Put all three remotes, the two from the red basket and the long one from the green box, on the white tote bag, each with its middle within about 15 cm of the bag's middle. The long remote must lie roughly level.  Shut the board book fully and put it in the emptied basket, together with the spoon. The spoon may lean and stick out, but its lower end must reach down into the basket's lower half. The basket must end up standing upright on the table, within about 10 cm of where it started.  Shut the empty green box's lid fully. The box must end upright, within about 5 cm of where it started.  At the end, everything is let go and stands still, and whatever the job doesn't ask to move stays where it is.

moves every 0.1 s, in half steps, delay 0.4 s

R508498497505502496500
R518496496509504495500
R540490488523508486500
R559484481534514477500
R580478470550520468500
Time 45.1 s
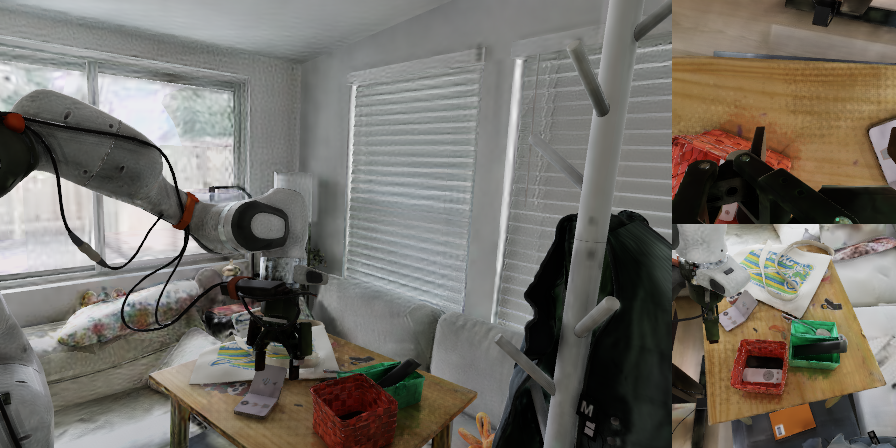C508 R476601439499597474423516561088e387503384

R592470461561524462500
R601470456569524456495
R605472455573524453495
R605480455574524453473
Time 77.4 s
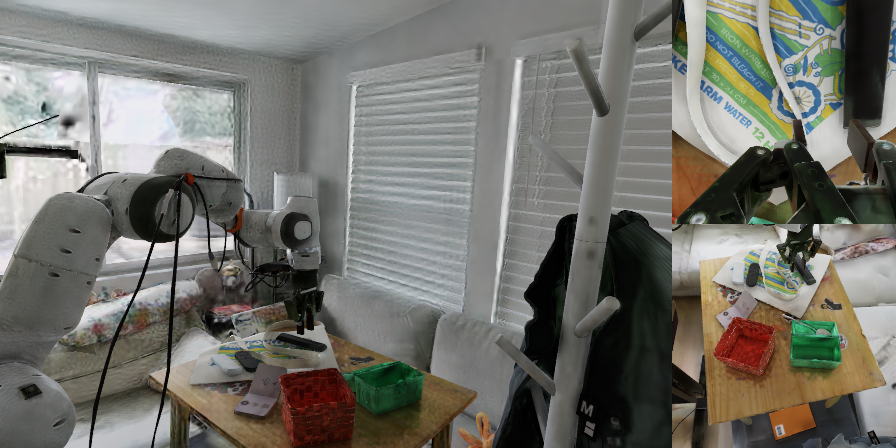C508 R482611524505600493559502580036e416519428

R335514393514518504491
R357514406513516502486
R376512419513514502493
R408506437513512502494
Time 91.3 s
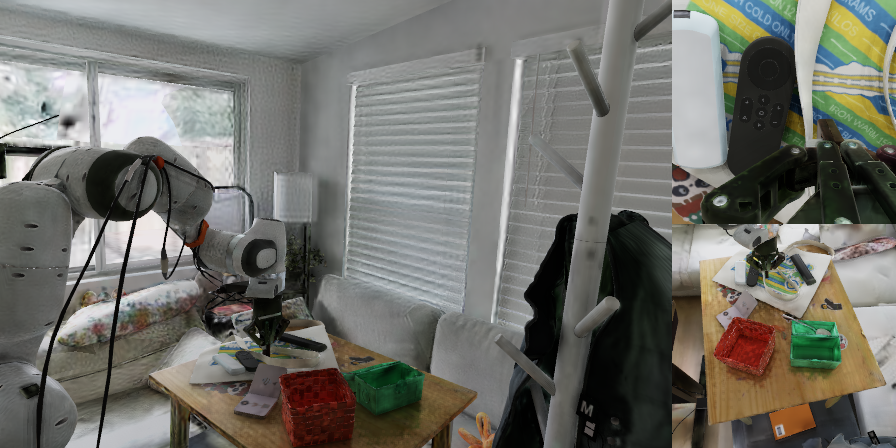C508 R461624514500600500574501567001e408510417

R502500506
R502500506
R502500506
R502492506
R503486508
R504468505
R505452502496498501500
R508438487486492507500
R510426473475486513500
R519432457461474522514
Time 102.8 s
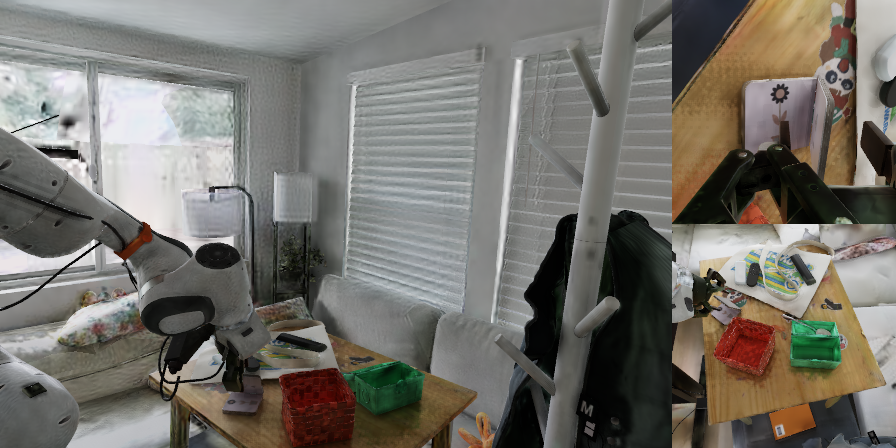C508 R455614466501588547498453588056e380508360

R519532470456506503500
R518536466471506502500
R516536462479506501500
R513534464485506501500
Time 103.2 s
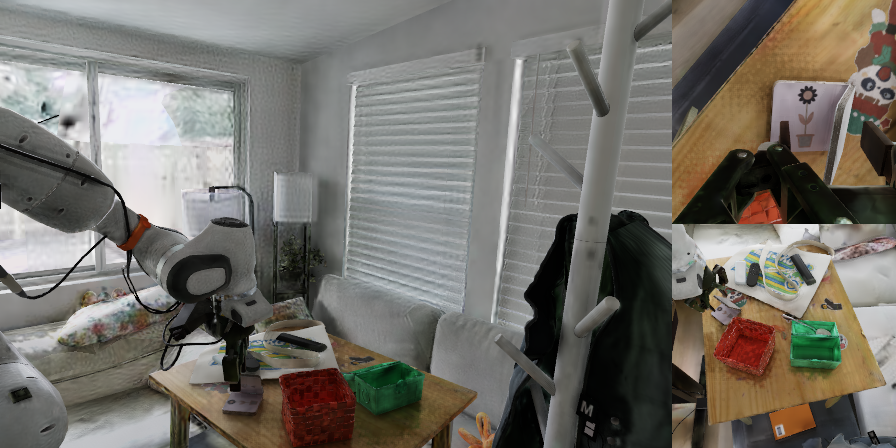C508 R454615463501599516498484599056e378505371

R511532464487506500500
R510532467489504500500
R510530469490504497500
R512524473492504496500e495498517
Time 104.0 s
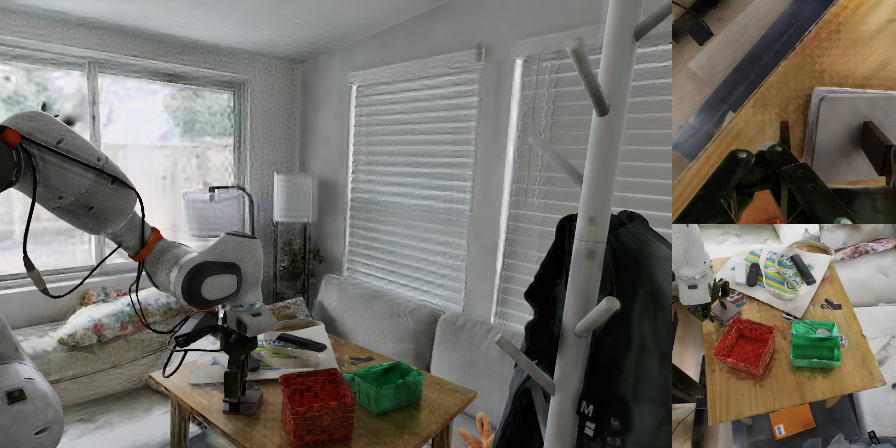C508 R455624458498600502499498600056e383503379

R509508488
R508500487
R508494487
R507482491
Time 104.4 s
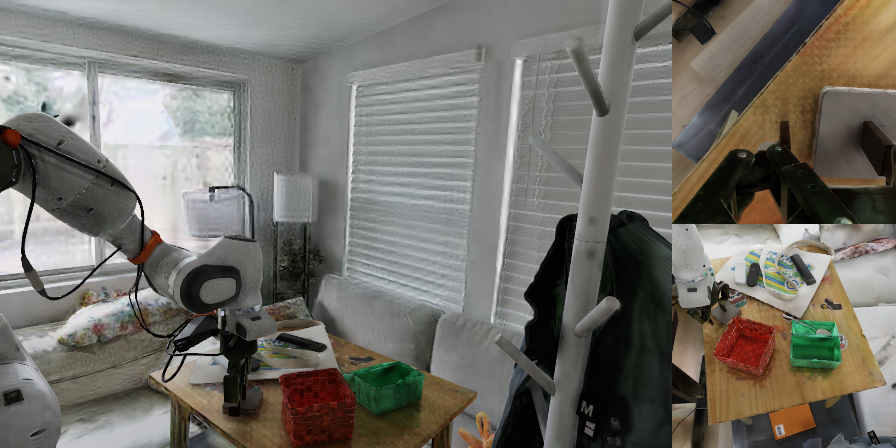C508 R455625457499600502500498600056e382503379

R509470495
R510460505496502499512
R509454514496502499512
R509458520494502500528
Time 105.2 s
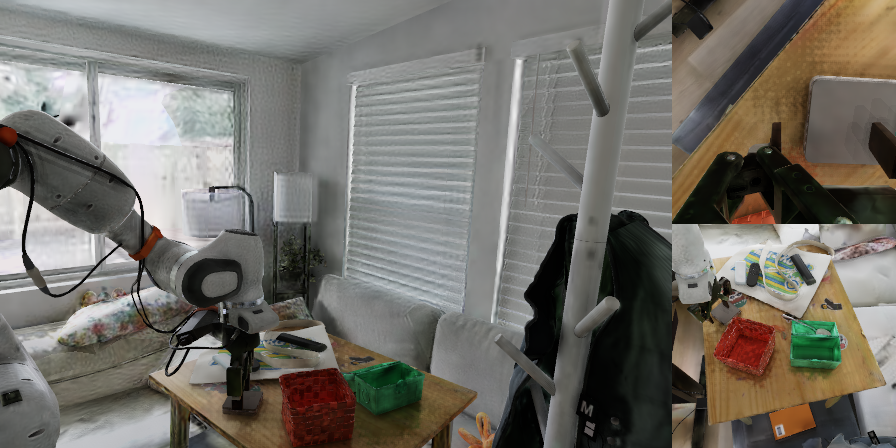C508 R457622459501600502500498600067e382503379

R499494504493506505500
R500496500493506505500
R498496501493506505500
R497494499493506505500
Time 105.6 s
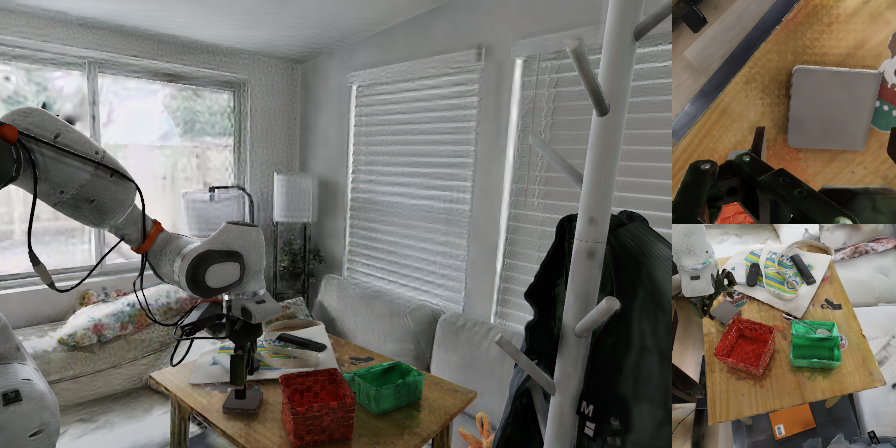C508 R458619462502600503498497600088e382503380

R497494499493506505500
R500494500494504502500
hold
hold
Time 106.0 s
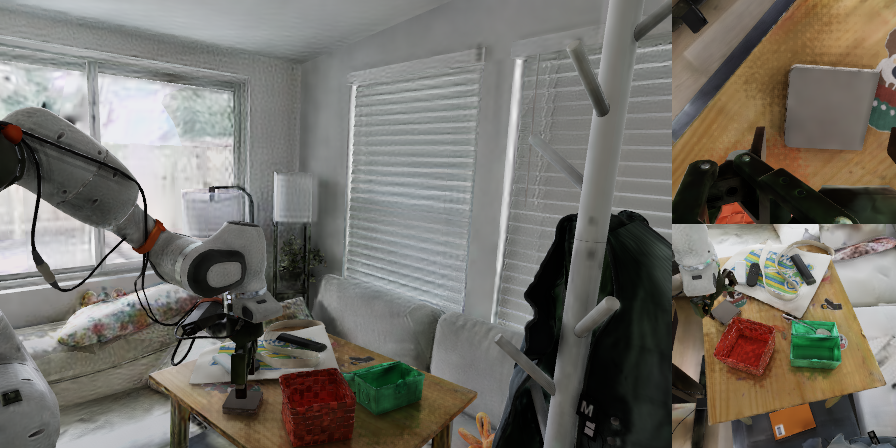C508 R458619462501600502499498600088e382503381

R503502497
R502502495
R503500497
hold
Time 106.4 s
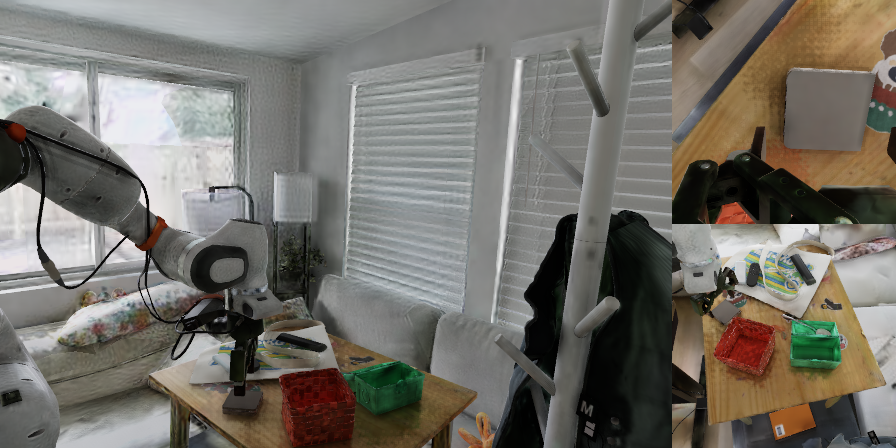C508 R457618463500600500501500600088e383503382

hold
hold
hold
hold
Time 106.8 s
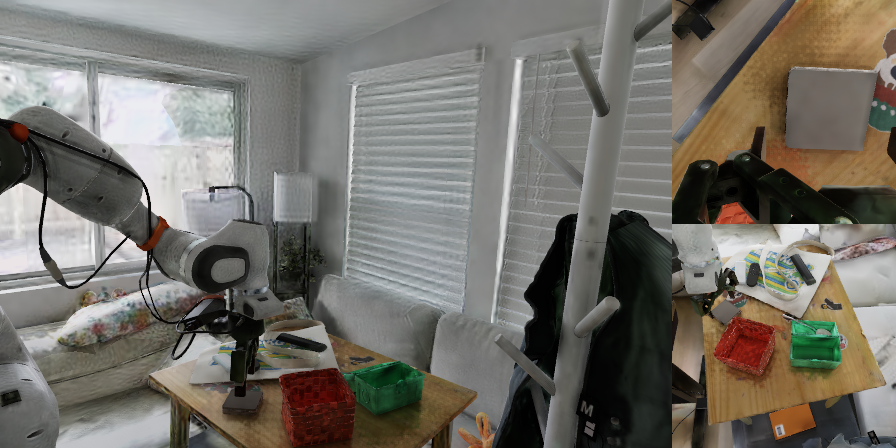C508 R458618462500600500501500600088e383503382

R497504503
R496508506500504500500
R495522510
R494534513500506500500
R496548514502506499500
R499556515504506499500
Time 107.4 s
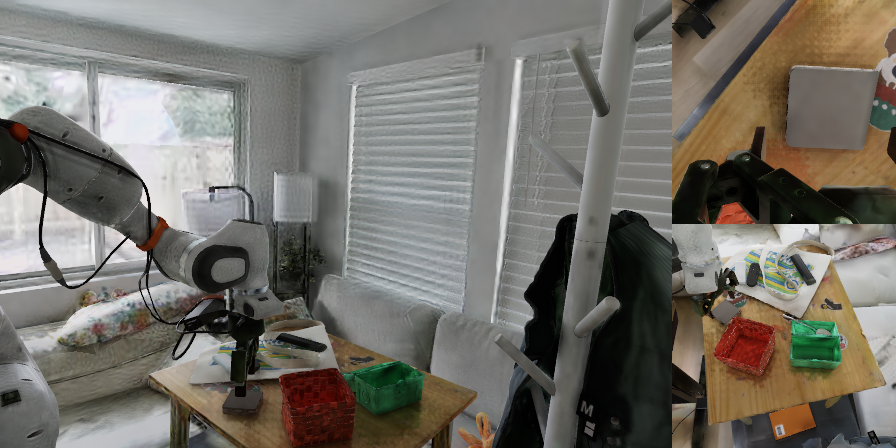C508 R458618462500600499501501600088e383503382

R501554510
R500548506
R501534504
R499524504
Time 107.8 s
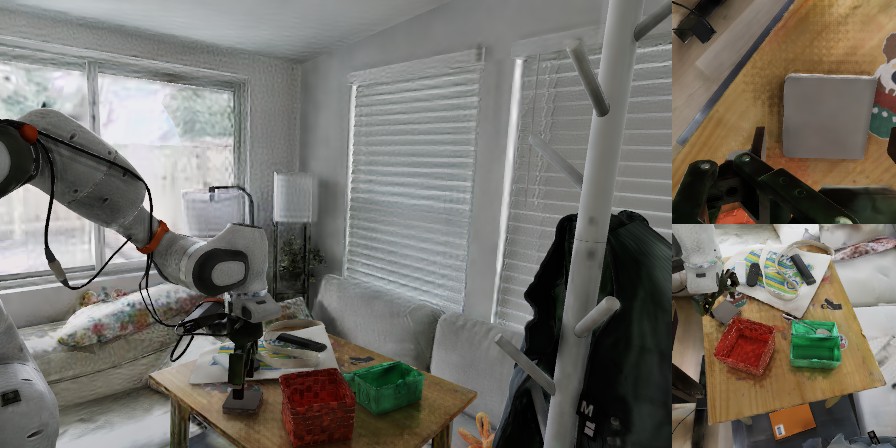C508 R457621463500600498504502600088e385503384

R499516504
R499512503
R499510503
R499510503
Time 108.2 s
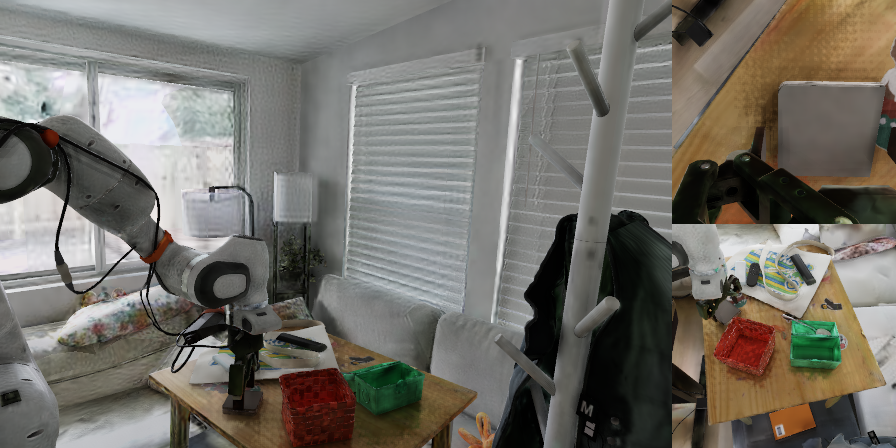C508 R457627464499600498505502600088e388503387

R499510503504500499460
R499510503504500499460
R498510501504500499460
R498508501502500499460
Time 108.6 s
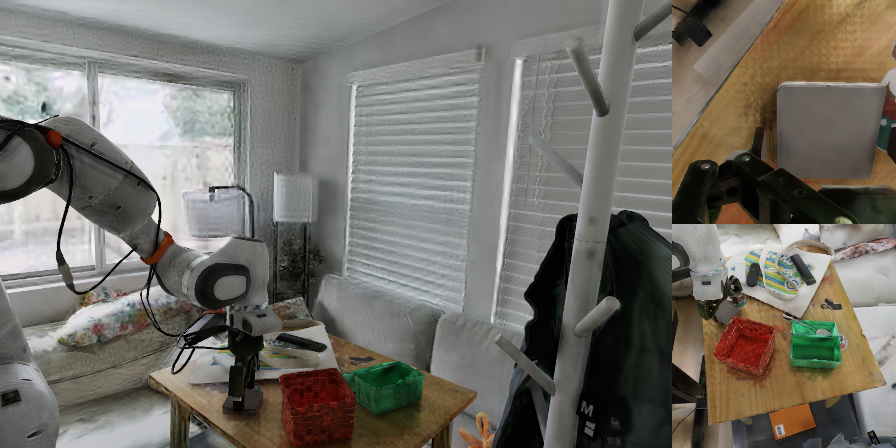C508 R457627464499600498505502600088e388503388

R498496501502500499460
R498488501502500499460
R498460501502500499460
R498434501
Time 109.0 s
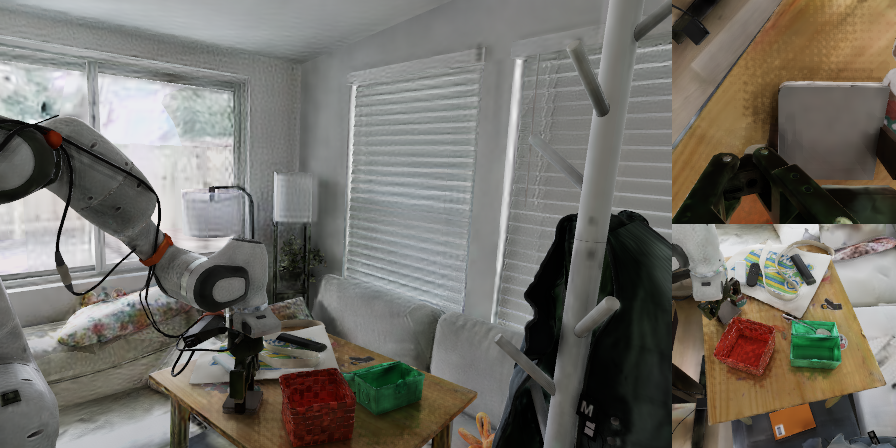C508 R457628464500600499505501600070e388503388

R498396501
R497366497
R509356488499504503490
R519360481499508503490
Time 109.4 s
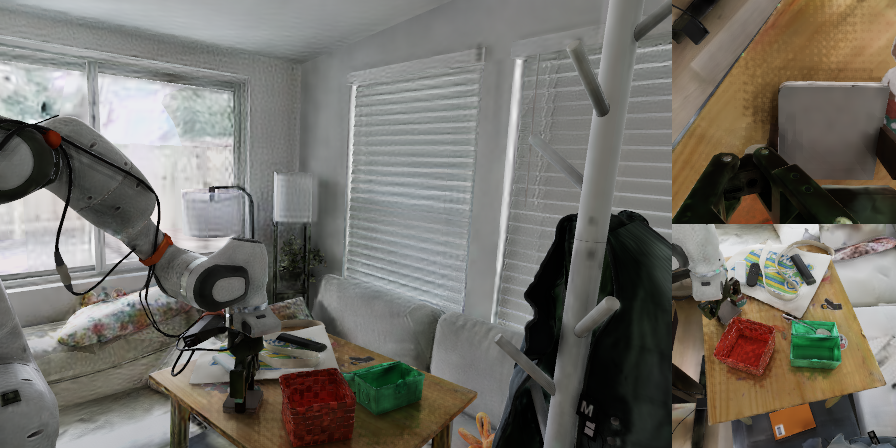C508 R457627465500600499505501600070e387503387

R546386467499516504490
R568412457499522504490
R597444445498528505490
R615466436496532506490
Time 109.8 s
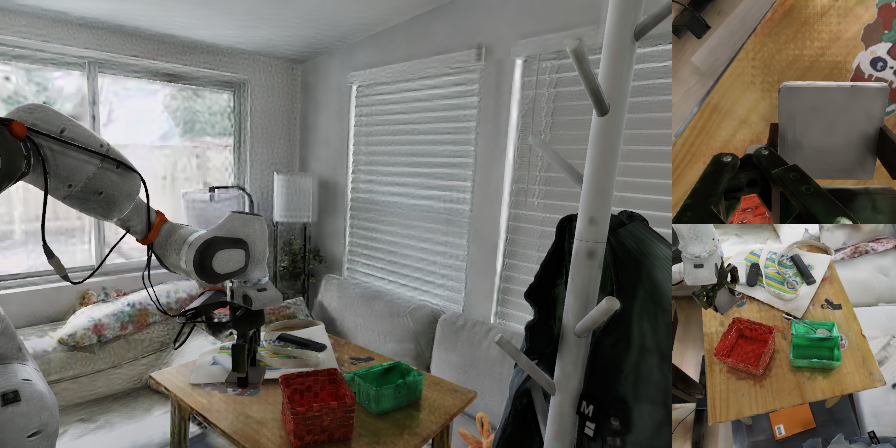C508 R459612465502600500505500600070e382503382

R625482435496534506490
R629492438494534506490
R616494449494530506490
R604494459496528506490
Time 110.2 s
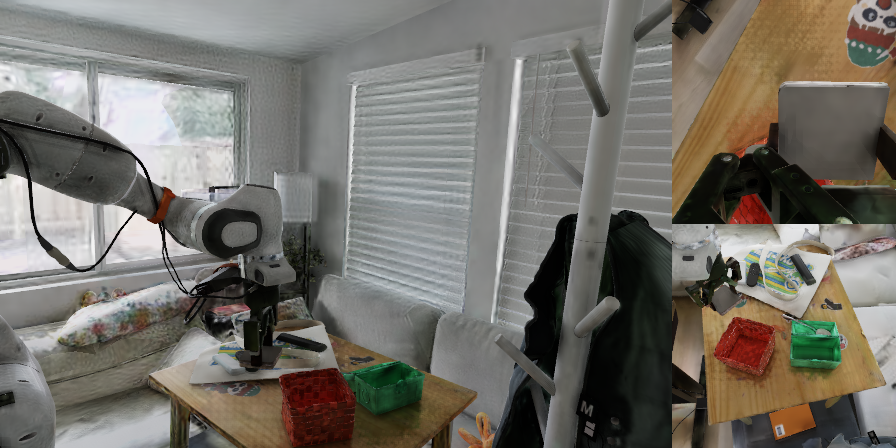C508 R467601461503600502515498599070e380504379

R577492473496520506490
R558490479496514506490
R534488488495508504490
R518488491495504504490
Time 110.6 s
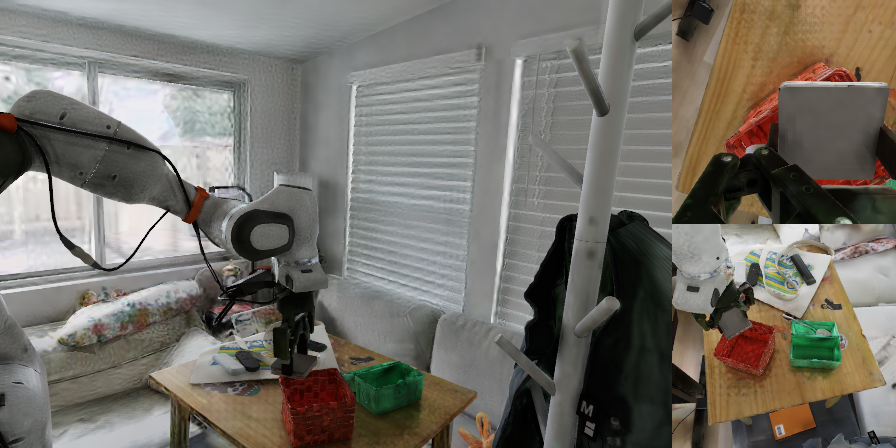C508 R484599451502600502532497595070e386503384

R508486493495502504490
R504486492495502504490
R504486492495500504490
R504486492495500504490
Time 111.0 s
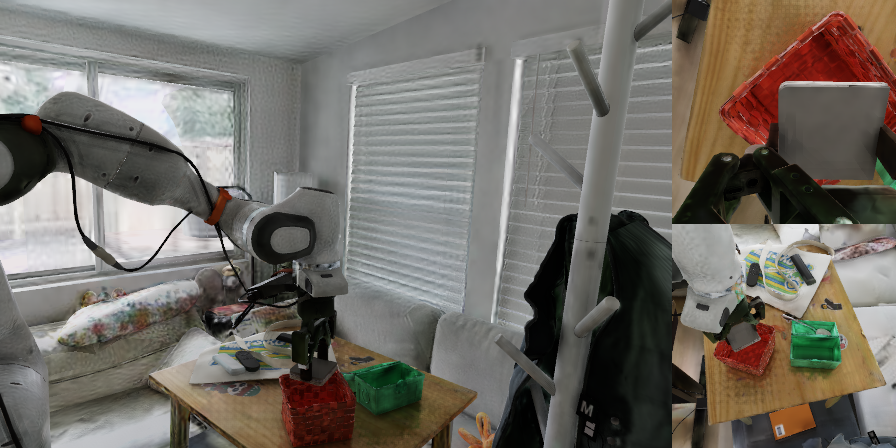C508 R494600448502600502540498592070e393503387

R502490495
R503494497
hold
hold
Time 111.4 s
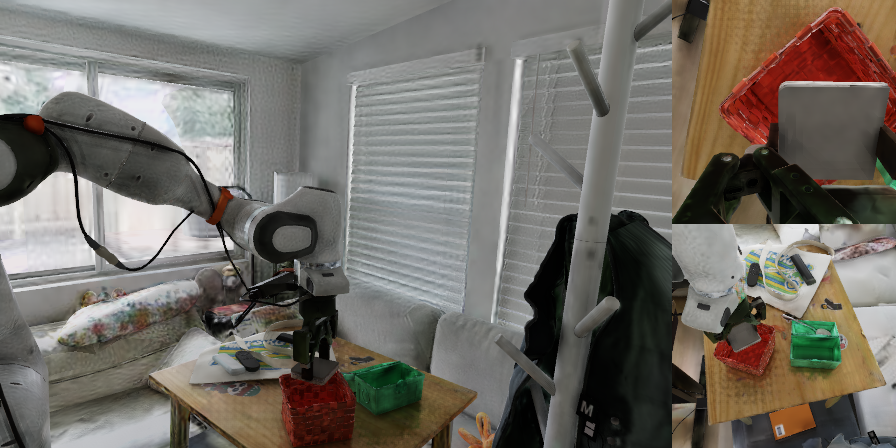C508 R495600447502600501541499591070e393503387

hold
R497500503
R497500503
hold
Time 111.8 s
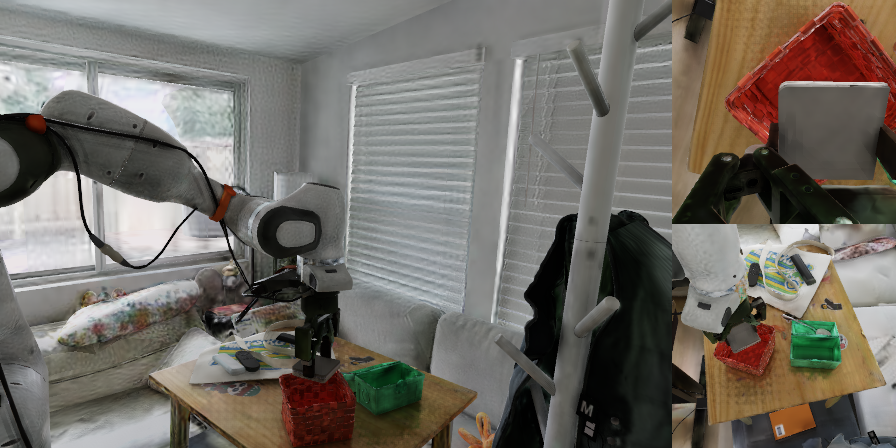C508 R495598447500600499541500591070e394503388

hold
hold
hold
R500504500502504499490
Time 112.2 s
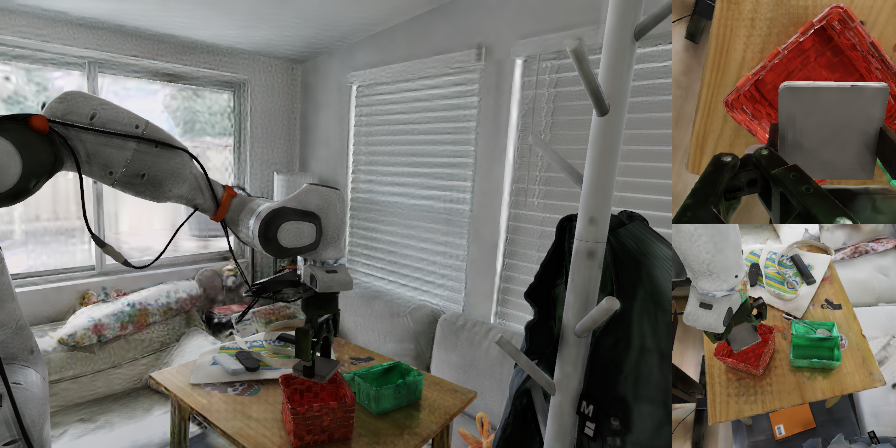C508 R495599447500600499541501591070e394503388

R499510503502506499490
R499526504502510499490
R499542509502512499490
R500564511502510499490
R502580512502510499490
R501586510504506499490
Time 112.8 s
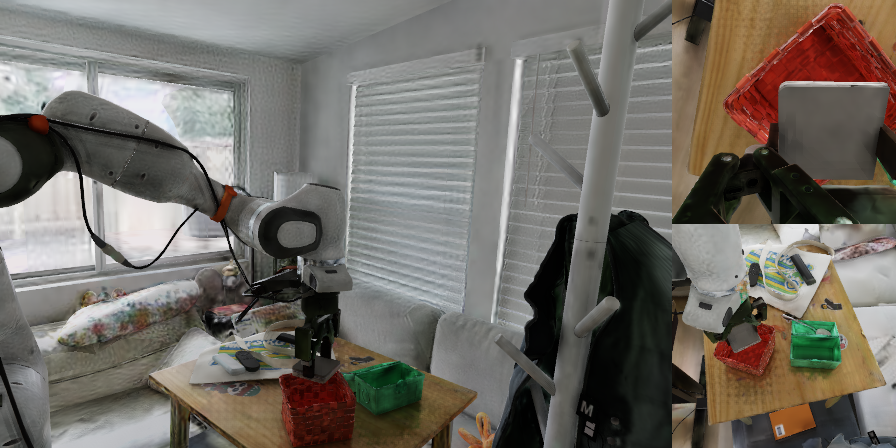C508 R495599447500600499542501591070e394503388

R503586508
R501578508
R500568506
R500554506505502496490
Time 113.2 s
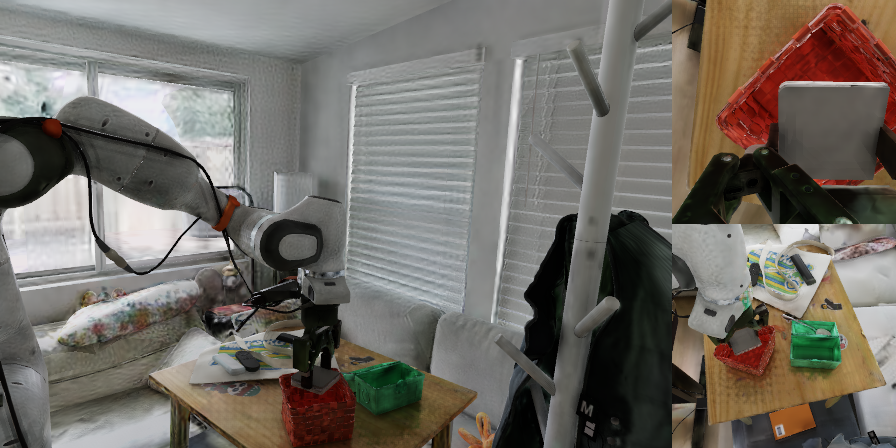C508 R495606447499600498547502588070e397503390

R500542506505502496490
R499530504505502496490
R498522505505502496490
R498516505505502496490
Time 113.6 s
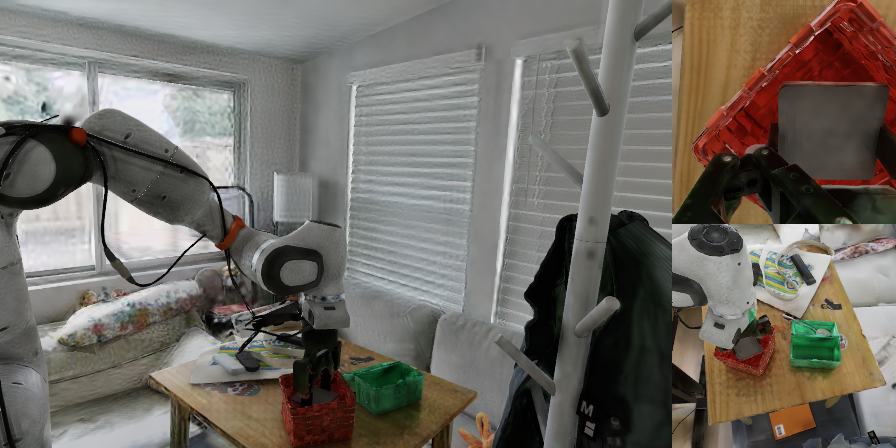C508 R495616448498600498547503588070e401503392

R498512505505502496490
R498510505505502496514
R499508504505500496507
R498508505505500496507
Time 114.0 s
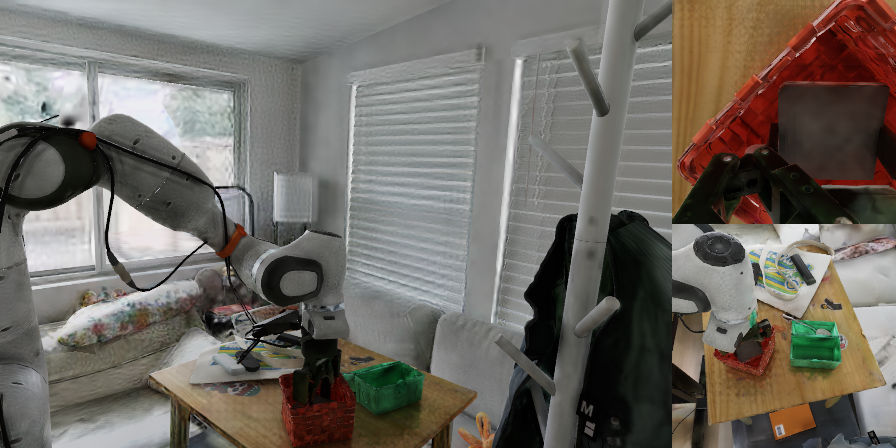C508 R496620448499600498548503588070e402504394

R497508503
R494504502
R494500502
R496498501
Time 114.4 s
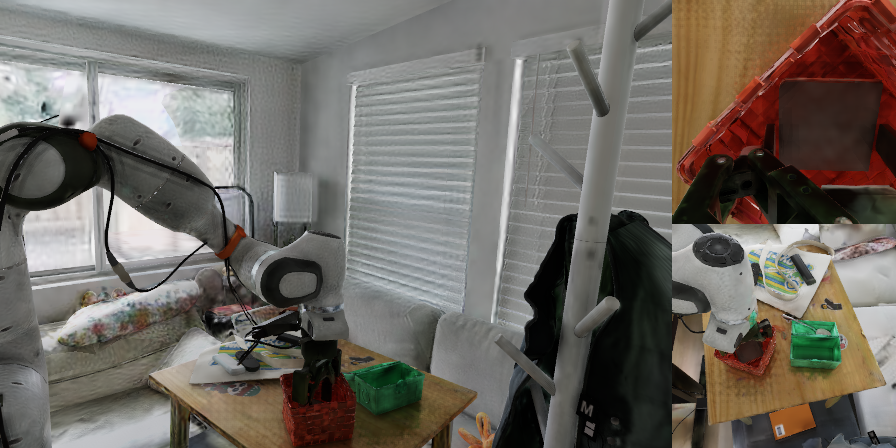C508 R496621448499600498548502588075e402504394

R497496503
R496494501
R496496501
R497496499
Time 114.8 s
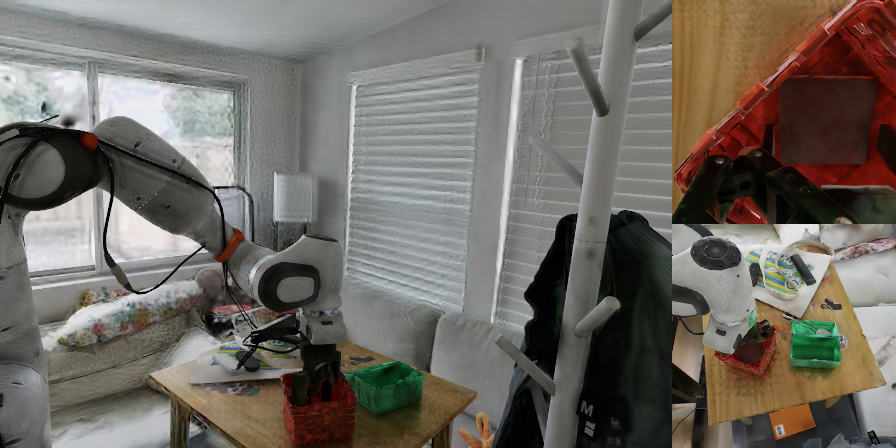C508 R496622448501600499548500588076e402504394

hold
hold
hold
hold
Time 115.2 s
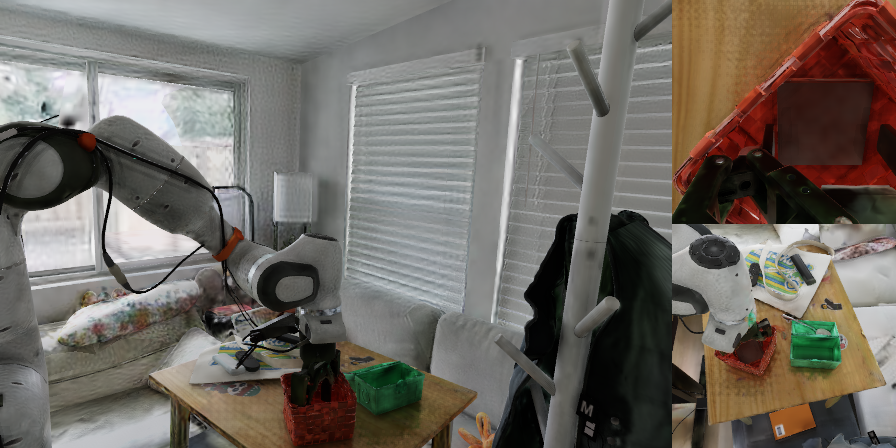C508 R495622449501600500548500588076e402504393

hold
hold
hold
R500492500
R500484500
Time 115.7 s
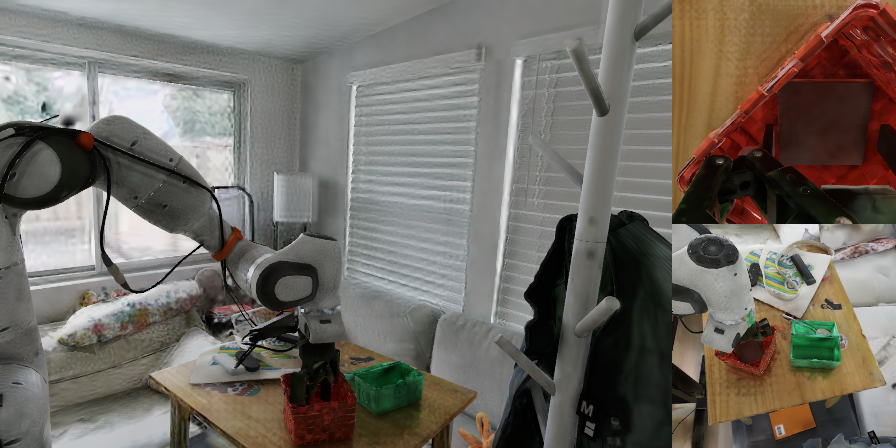C508 R495621449501600500548499588076e402504393

R500458500
R500436500
R499408504498496501500
R501388510498494501500
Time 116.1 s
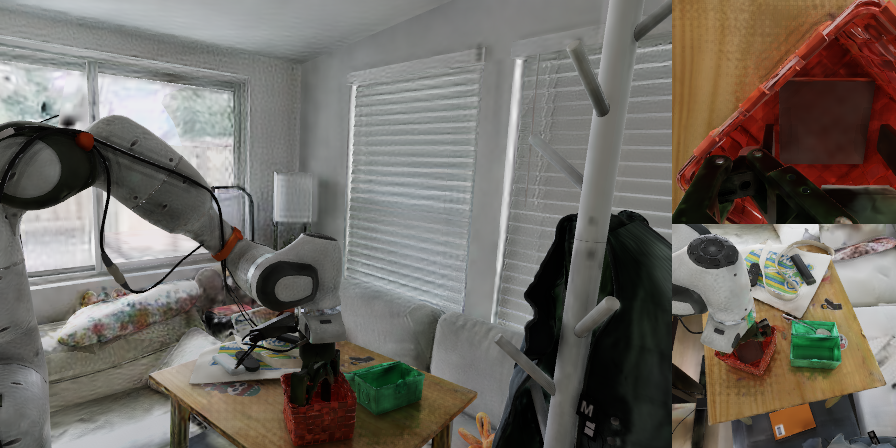C508 R495621448501600500548499588076e401503393

R502392531499482496500
R505404551497470491500
R506436583495450485483
R508464607491436480483
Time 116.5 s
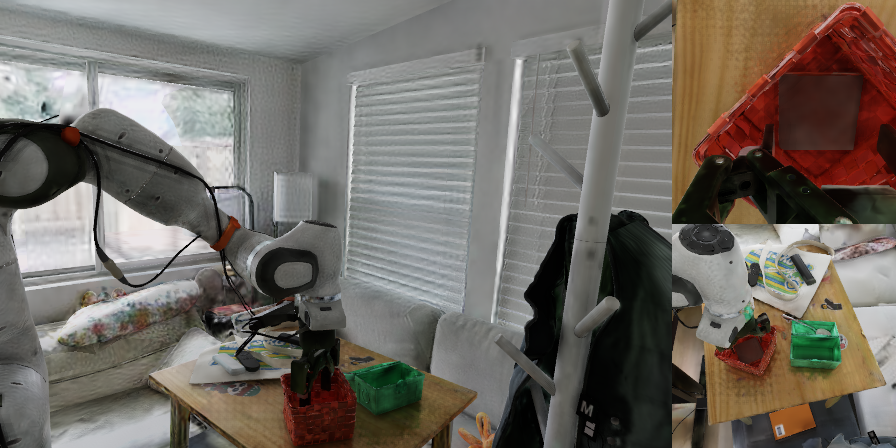C508 R495613449501600501547499588076e398503391

R510492626489424474472
R521512639489420470482
R526528629492426471475
R530534617493434475485
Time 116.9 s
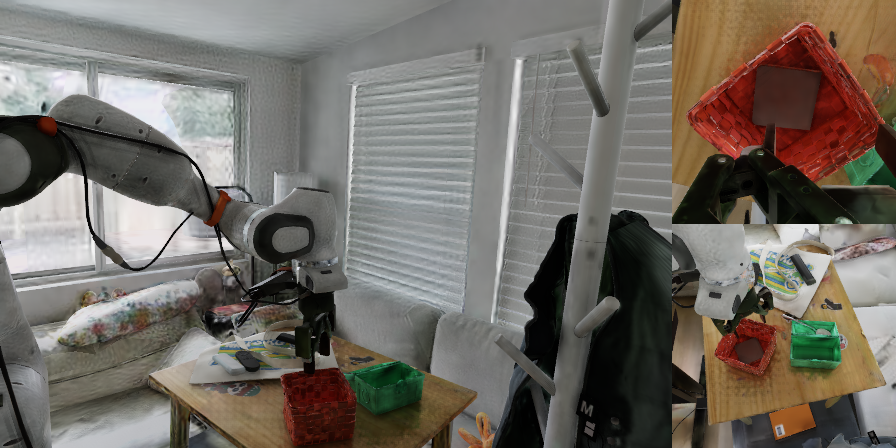C508 R495600455506600503536495593074e394503389

R531530587493450481486
R531524565495462485495
R530512543494476489500
R525506529495486491500
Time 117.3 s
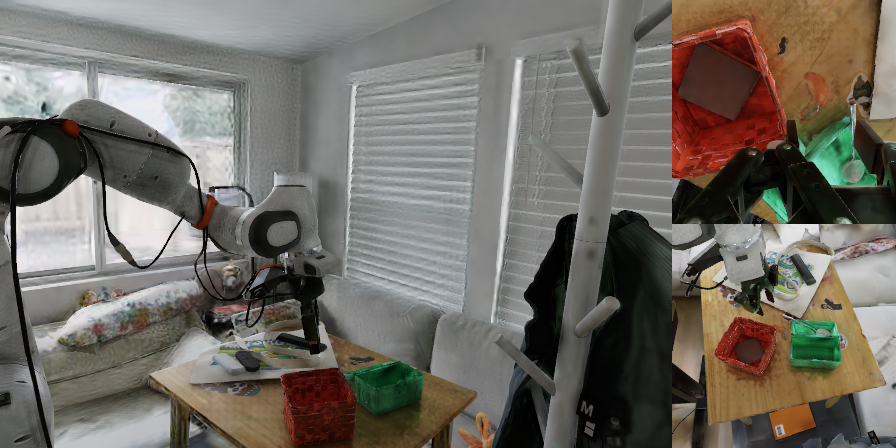C508 R493600476518598505493496600042e396503393

R522502520495492493500
R519500519498496494500
R519500517498496494500
R517502517498496494500
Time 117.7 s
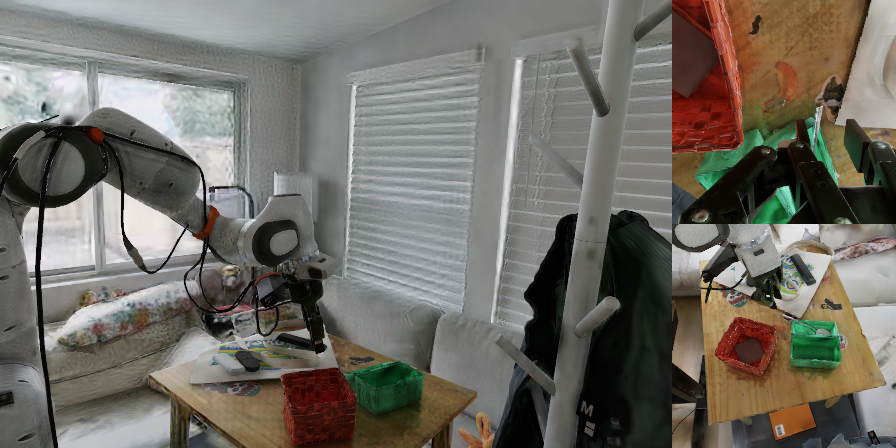C508 R495603483522597508476498597033e400504397

R515504514
R512504509
R510504503
R506500500
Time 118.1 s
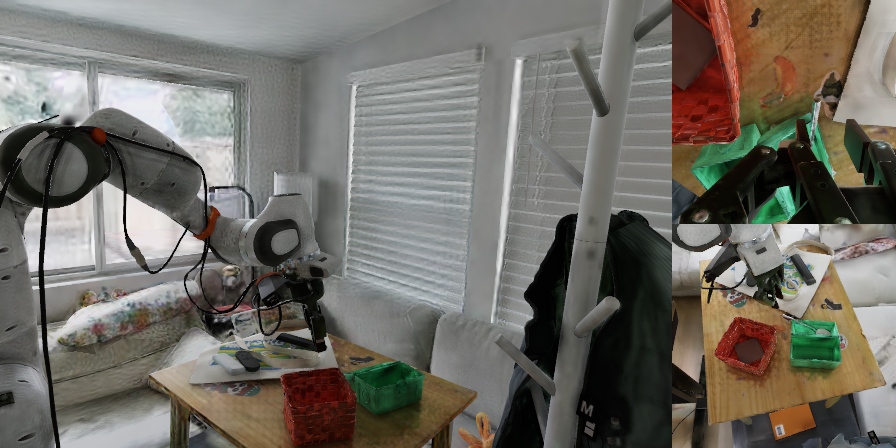C508 R496603484524597508474499596033e400504398

hold
hold
R495498498
R495498498
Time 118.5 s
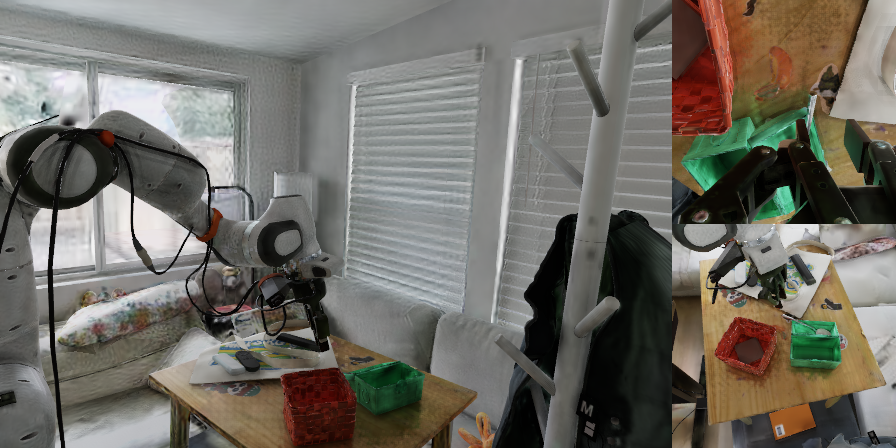C508 R497603486525597507472500596033e402504399

R495500498
R497500497
R497500497
R497500497
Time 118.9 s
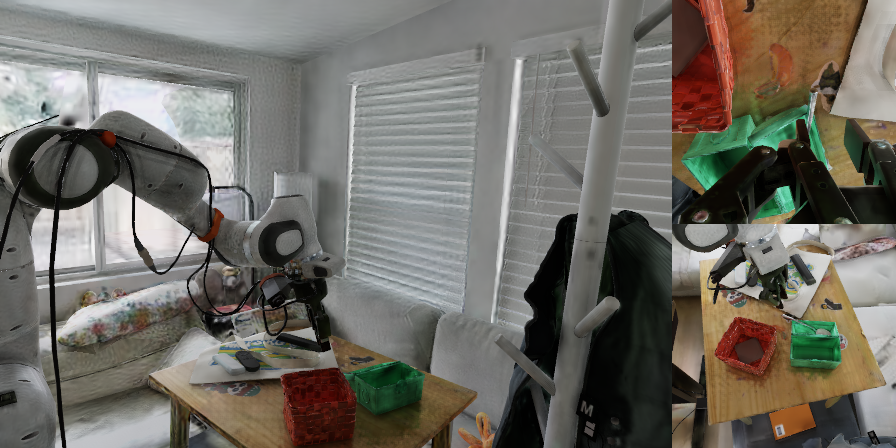C508 R498603486525597507472500596033e402504399

R497500497
R499504496
R499510496
R504526499
